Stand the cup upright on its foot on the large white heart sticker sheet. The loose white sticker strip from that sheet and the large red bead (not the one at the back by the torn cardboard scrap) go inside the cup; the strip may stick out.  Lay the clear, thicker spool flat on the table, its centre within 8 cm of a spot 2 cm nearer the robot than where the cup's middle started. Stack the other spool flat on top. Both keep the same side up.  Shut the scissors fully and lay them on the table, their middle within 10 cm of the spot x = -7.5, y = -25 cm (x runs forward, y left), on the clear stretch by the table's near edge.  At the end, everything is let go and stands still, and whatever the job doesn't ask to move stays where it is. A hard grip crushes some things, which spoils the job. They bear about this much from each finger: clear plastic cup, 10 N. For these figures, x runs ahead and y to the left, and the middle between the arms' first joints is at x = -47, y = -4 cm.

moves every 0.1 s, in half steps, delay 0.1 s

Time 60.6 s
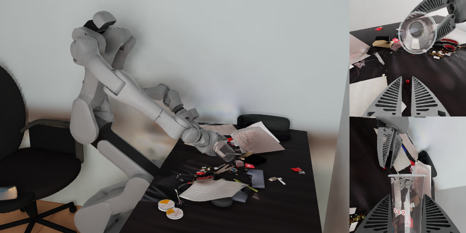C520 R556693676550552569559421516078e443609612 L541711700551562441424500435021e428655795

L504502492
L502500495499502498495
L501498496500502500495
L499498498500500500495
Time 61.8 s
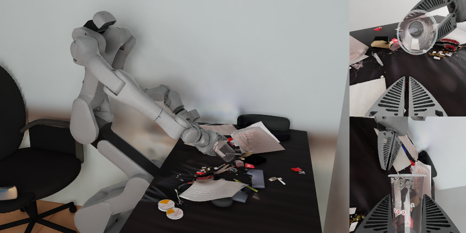C520 R556693676550552569559421516078e443609612 L542712699551562440424500435007e429656795

L500490500500500500509
L500480500
L500462500
L501450502
L503456501
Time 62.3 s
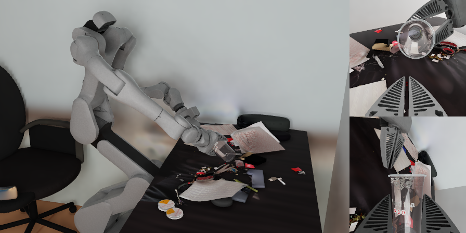C520 R556693676550552569559421516078e443609612 L542707699551562440424500435007e429656795

L502468499
L502484499
L503494501
hold
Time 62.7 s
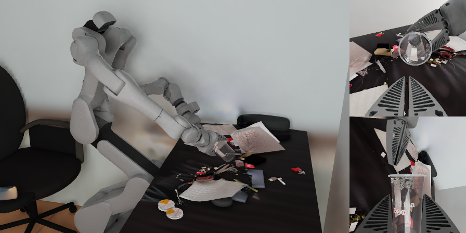C520 R556693676550552569559421516078e443609612 L542702699551562440424500435007e431656795

hold
L501490496499502498500
L501478491497504499500
L500460481497506497500
L501446472494508494500
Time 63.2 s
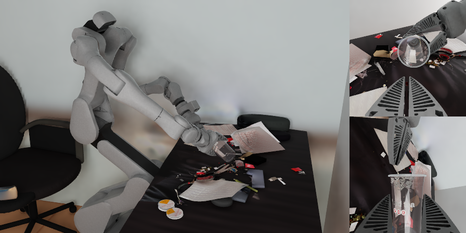C520 R556693676550552569559421516078e443609612 L542699698550561439423500436007e432656795

L506448462494510494500
L513456457494510496500
L522476454497506497500
L528498454
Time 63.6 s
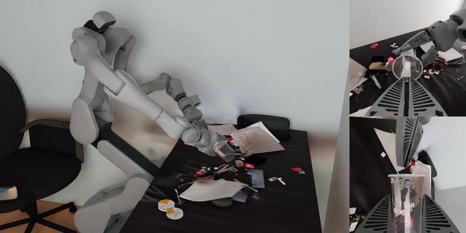C520 R556693676550552569559421516078e443609612 L543690690548557433419500441007e437656794

L530508458
L530508464
L523506475
L517504483
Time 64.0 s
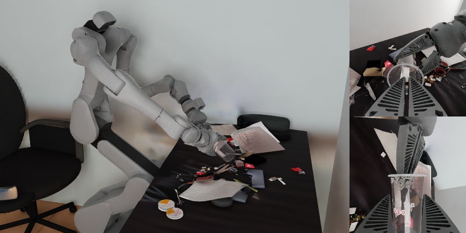C520 R556693676550552569559421516078e443609612 L548691683548557433419500442007e444657789

L509502490499500498514
L505500496499500498510
L501500497500500500506
hold
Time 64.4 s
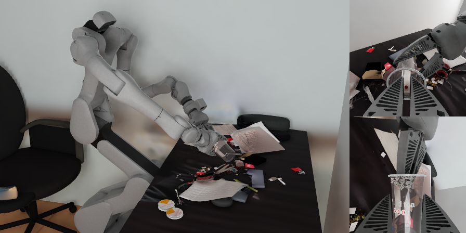C520 R556693676550552569559421516078e443609612 L550691681548556433419500442016e445657787

hold
hold
L493496509
L486490520
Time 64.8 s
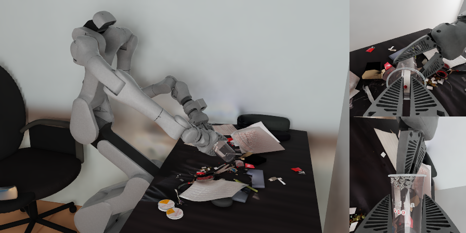C520 R556693676550552569559421516078e443609612 L549691681548556433419500442016e445657788

L476482540
L470476559500496500500
L476484545
R499500504503502501500 L476488547500494500500
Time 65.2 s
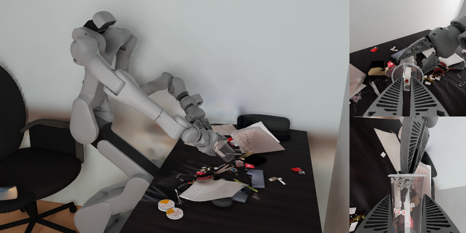C520 R556693676550552569559421516078e443609612 L545687688549556433419500441016e439656792

R498498507504502501500 L479482560499488498500
R499498509507504502500 L473478569497486499500e421492517
R502498506504504501500 L481490543498492501500
R500496513509506501500 L485490541497490499500
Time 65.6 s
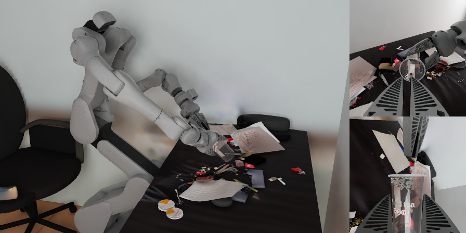C520 R556693678551550570560421513078e443610612 L541683699554555436424500435016e428655795

R498494520514508504500 L488482562498482494500
R496496525517510505500 L486482573498478494500
R499498515511506502500 L487490547497488499500
R496498518513508502500 L487490547497488499500
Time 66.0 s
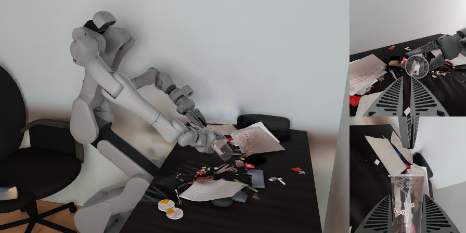C520 R555692681553545572562421504078e441611611 L539680710562552442431502427016e415653796

R495494529520510503500 L487482560497482497500
R493496534521512505500 L485482571497478497500
R495498523514508504500 L489490546497486499500
R495498521514510504500 L489490546497486499500
